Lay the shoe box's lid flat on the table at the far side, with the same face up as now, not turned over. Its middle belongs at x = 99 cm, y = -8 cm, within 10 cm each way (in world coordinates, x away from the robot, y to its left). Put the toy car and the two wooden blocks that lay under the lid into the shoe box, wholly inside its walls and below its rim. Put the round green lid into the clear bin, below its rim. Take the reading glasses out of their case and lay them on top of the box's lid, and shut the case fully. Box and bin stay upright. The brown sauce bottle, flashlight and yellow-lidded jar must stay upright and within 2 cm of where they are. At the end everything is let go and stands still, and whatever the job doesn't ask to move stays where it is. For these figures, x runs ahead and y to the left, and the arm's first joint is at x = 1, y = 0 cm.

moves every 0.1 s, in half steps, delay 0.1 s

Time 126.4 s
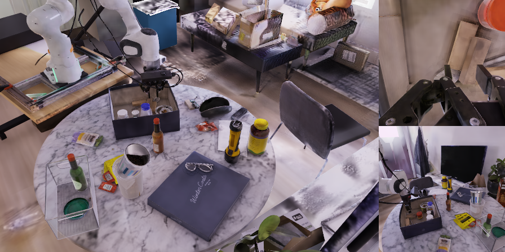C540 R457719577499600499402499480038e386566594

R522358504502536498509
R532396506502548500509
R542440505502554500511
R550468507502556502505
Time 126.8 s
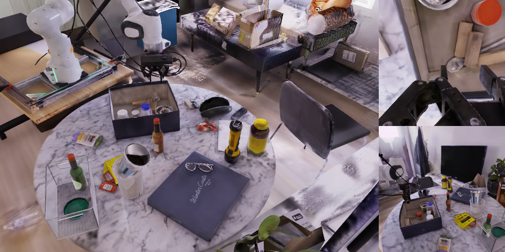C540 R462701576501600499400501499049e377559598

R556484508504558502508
R562492506504558502505
R566494503504558500509
R568494501502558500506
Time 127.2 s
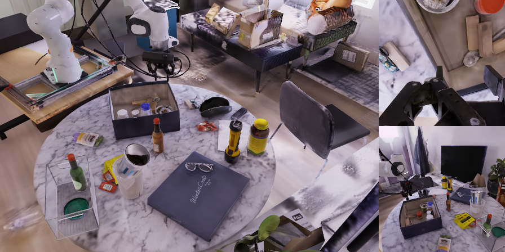C540 R470700576501600499403501526059e380561597

R568494501502558502509
R568492503504558502505
R570492503504558502508
R570492501504558500505
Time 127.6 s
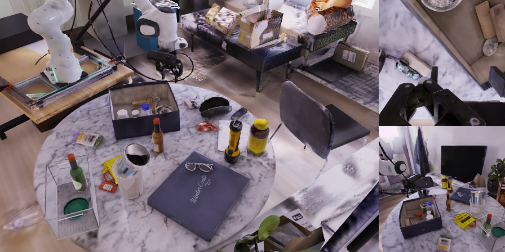C540 R480700576500600499414501551068e386565597

R568492499502558502510
R568492499502560502505
R568500501502560502510
R570508501504558500505
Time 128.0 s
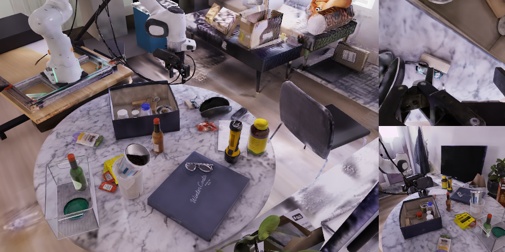C540 R490701576500600499431501573081e393570597

R564532500504552500508
R554548500504546502500
R544554499502538502500
R534540500502528502500
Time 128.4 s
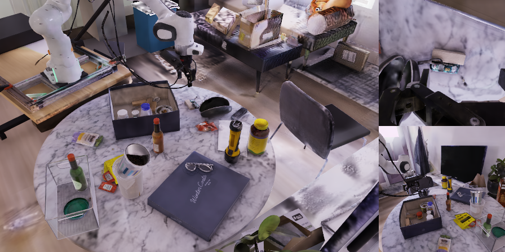C540 R497707576500600499449501586089e399577598

R524532502502520500500
R518522501502514498500
R512518501502510498500
R510514501502508498500
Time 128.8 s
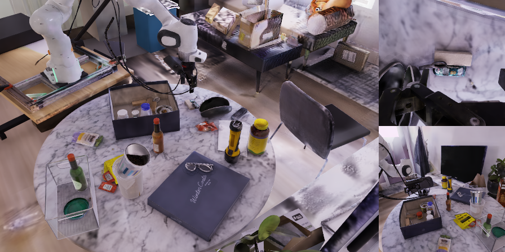C540 R499714576498600499454500589089e404582597

R510512501502508496500
R510508501502508496500
R510508501502508496500
R510506501502506496500
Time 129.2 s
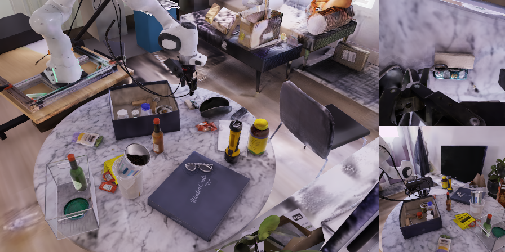C540 R499718576498600500454500589089e405584597

R510504501502506496500
R510500501502506496500
R510494501502506496500
R510490501502506496500
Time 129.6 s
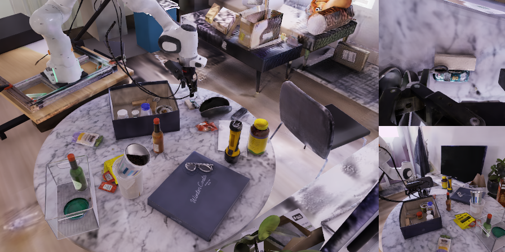C540 R499720576498600499454500589089e406585597

R508488501502506496500
R508488501502506496500
R504488500
R502490500
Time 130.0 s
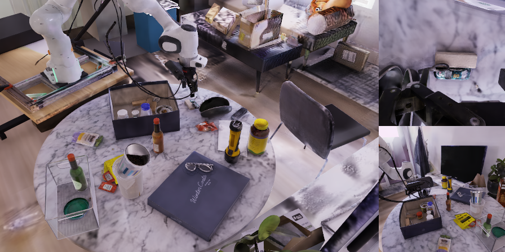C540 R501719576500600500456500590089e406585597

R498492500
R496494500
R496494500
R496494502
R496496502
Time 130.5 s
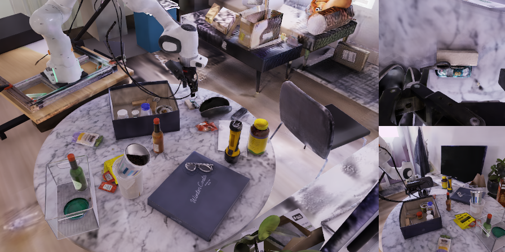C540 R501719576500600500457500590089e406585597

R494498502
R494500502
R492500501
R492500501
R494500502
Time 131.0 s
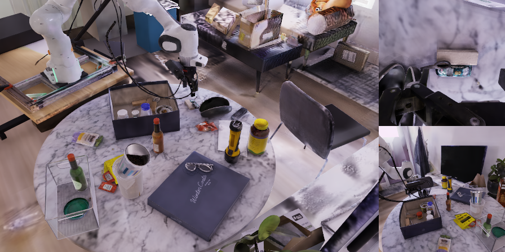C540 R501718576500600500457500590089e406585597

R496498502
hold
hold
hold
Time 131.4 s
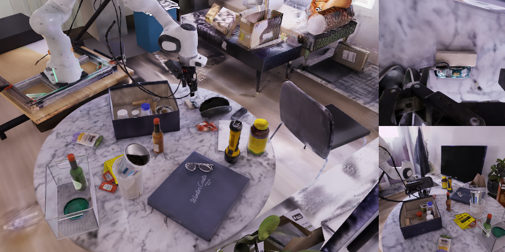C540 R500718576500600500457500590089e406585597

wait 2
R504526502500502500500
R506550502
R508568503
R512580501
R514582501
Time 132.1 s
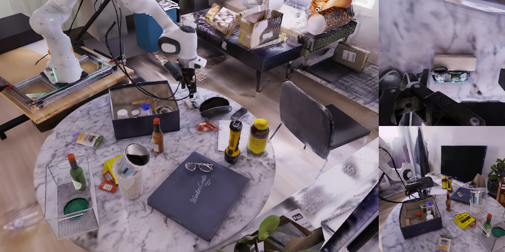C540 R499723576499600500457499590089e407587597

R518574499
R522558500
R526548498
R526542498
